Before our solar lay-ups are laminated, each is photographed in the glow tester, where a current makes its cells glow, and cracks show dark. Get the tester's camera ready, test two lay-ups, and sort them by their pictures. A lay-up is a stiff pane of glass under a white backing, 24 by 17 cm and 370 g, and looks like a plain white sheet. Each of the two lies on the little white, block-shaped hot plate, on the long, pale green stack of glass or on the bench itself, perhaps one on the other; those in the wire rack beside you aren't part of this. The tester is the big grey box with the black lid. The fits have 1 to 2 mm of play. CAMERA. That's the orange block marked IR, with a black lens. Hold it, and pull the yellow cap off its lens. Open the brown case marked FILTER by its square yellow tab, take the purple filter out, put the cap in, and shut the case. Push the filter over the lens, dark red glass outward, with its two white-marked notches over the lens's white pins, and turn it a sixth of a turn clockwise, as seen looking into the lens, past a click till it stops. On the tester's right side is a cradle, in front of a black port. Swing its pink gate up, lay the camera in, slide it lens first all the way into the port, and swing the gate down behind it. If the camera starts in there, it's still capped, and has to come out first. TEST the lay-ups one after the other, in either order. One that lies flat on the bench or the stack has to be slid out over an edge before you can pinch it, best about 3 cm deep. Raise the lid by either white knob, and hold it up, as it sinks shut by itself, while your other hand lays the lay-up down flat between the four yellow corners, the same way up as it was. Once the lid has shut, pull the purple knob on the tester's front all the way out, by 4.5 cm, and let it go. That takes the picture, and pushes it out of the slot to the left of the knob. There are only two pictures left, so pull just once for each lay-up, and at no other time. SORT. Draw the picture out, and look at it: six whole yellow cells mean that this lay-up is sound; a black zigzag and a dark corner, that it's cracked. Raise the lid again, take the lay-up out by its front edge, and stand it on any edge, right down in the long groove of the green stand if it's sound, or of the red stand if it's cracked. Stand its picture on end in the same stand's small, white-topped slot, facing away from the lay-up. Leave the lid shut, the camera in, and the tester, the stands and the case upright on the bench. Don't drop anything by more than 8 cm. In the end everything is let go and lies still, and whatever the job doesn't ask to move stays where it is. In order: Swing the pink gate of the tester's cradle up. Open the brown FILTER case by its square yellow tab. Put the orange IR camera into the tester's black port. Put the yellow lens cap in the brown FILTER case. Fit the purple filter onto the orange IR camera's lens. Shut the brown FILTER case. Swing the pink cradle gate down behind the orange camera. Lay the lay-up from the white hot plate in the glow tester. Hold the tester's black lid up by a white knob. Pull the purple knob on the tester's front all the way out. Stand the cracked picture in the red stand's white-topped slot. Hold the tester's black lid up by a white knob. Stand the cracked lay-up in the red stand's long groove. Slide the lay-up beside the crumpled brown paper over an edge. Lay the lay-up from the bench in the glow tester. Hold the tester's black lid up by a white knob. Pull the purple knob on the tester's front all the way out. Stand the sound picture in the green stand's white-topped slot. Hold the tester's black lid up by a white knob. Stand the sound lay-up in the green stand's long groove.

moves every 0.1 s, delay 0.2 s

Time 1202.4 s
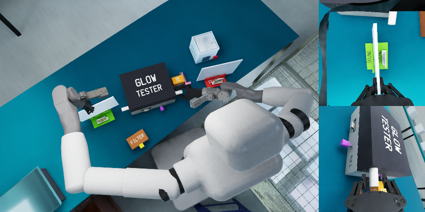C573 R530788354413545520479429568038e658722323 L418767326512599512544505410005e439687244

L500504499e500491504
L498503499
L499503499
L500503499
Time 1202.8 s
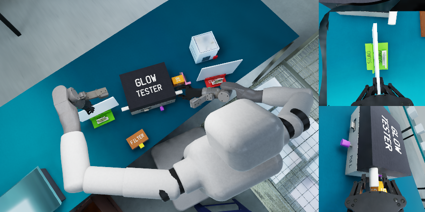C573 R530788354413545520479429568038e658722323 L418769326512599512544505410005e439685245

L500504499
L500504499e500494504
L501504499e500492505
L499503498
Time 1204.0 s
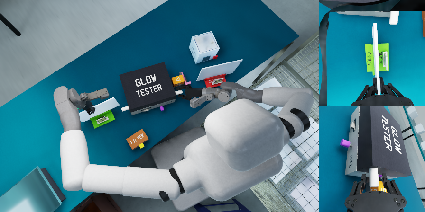C573 R530788354413545520479429568038e658722323 L419772326512599512544505410005e439682247

L500503500
L500504500
L500504499
L500504499
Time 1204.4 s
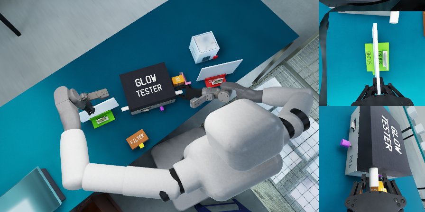C573 R530788354413545520479429568038e658722323 L418773326512599511544505410005e439682247

L500504499e501494505
L500504500e501493506
L498502499
L498503499
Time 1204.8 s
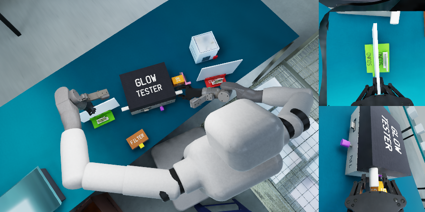C573 R530788354413545520479429568038e658722323 L419774326513598512544505410005e439681248

L499503500
L500504500
L500503500
L500504500
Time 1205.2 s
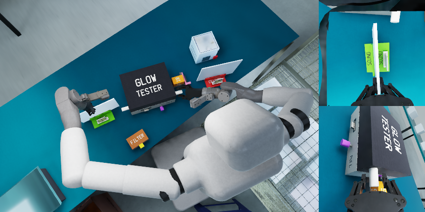C573 R530788354413545520479429568038e658722323 L418775326512599511544505410005e439680249

L500500500
L500500500
hold
hold
L500501500
L499503499
L499504499
L499505499
L499505499
L498506498
L500500500
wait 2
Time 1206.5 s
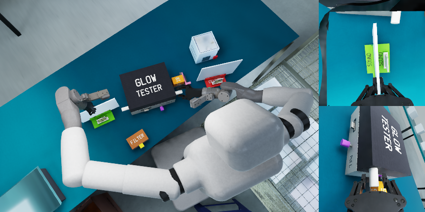C573 R530788354413545520479429568038e658722323 L419776326513599511543505410005e439680249

hold
hold
R503499500 L500501500500500500540
R505498499 L500501500500500500540
R506497498 L500501499500500499537
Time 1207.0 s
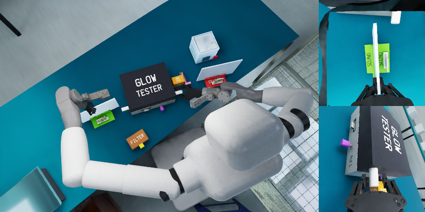C573 R530788354413545520479429567039e658722323 L419776326512599511544505410009e439680249

R506498497 L500501499500500499517
R506498497 L500501499500500500505
R506498497
R506497497 Le501494503
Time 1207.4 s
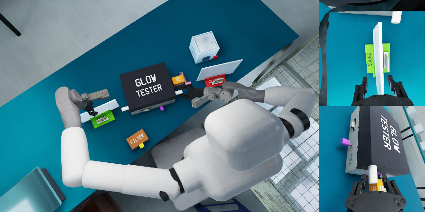C573 R532787354413545520479429567039e660720323 L418776326512599512544505410049e439680250

R506498497 Le501493503
R505499497 L499493499
R504499498 L500489500502501501500
R503499498 L500486501503500501500
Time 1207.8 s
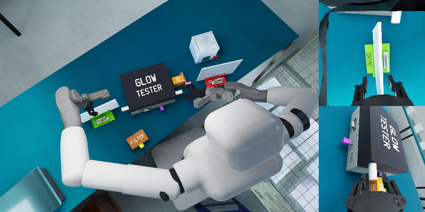C573 R534786354413545520479429567039e661718322 L418776326512599511544505410049e439679250

R502500498 L500488501
R502500498 L500489501502500500500
R502500498 L500490501503500501500
R501500498 L500492500
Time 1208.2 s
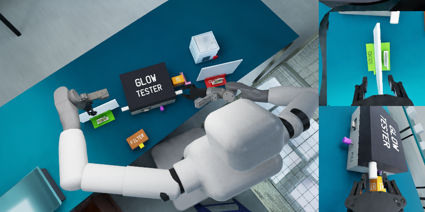C573 R535785353413545520479429567039e662717322 L418771326511598514543508410049e439677247

R501500498 L501493501
R501500498 L501493501
R502500499 L501493501502500500500
L501494500
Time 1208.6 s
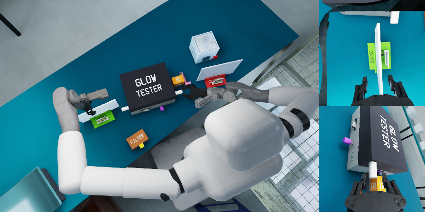C573 R536785353413545520479429567039e662717322 L418768326510598516543510410049e439676244

R501500499 L500495500e501491498
R501499499 L501495501501500500500e501491500
L500496500
L500497499501500501500
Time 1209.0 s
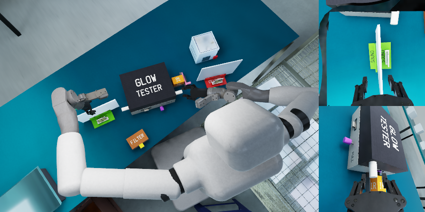C573 R536785353413545520479429567039e663717322 L418766326510598517543511411049e439675243

L500497499
R501500499 L501498499
L501498499
L500498499
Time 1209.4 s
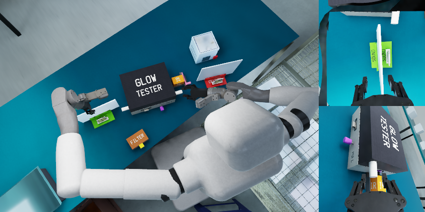C573 R536785353413545520479429567039e663717322 L418764327509598519542513410049e439674242

L500498499501499500500
R501499500 L500497499
L501497500
L501497500
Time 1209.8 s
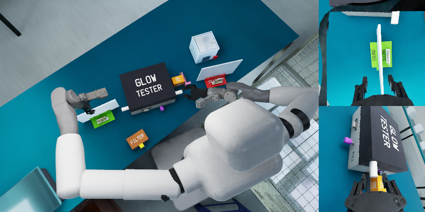C573 R537785353413545520479429568039e663716322 L418763326508598519543514411049e439674242

L501497500
R501500500 L501497500501500500500
L501498500
hold
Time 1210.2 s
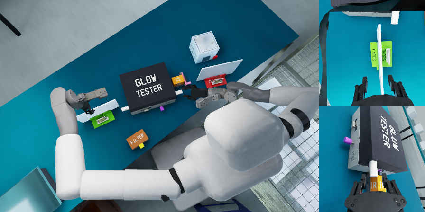C573 R537785353413545520479429567039e663716322 L418762326508598519543514411049e439673241

hold
hold
hold
hold
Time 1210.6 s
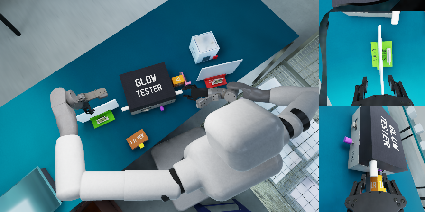C573 R537785353413545520479429567039e663716322 L418761326508598520543515411049e439673240

hold
hold
hold
hold
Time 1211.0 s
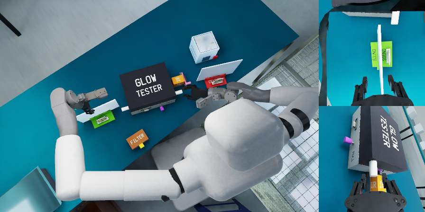C573 R537785353413545520479429567039e663716322 L418761326508598520543515411049e439673240

hold
hold
hold
hold
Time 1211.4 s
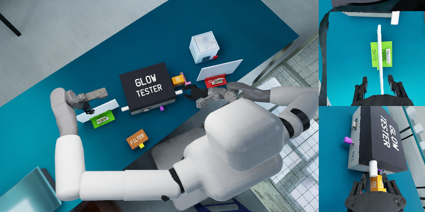C573 R537785353413545520479429567039e663716322 L418762326508598520543515411049e439673240

hold
hold
hold
hold
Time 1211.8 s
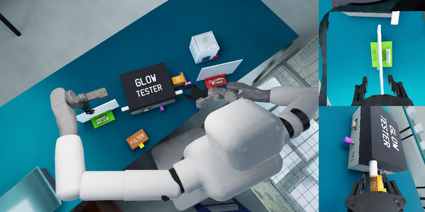C573 R537785353413545520479429567039e663716322 L418762326508598520543515411049e439673240

done
